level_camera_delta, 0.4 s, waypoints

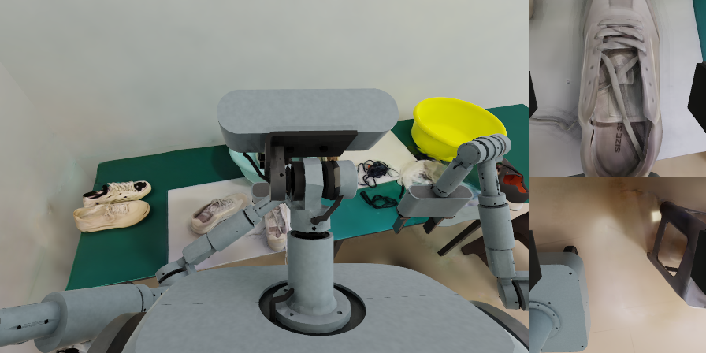R 456 696 400, 1 100 -3, 100 -1 2, 88. L 45 739 516, -2 93 37, 100 0 4, 88. Camera 885, 1 76 65, 100 -1 0

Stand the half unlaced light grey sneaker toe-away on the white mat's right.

R500500500 L502481494501500499500
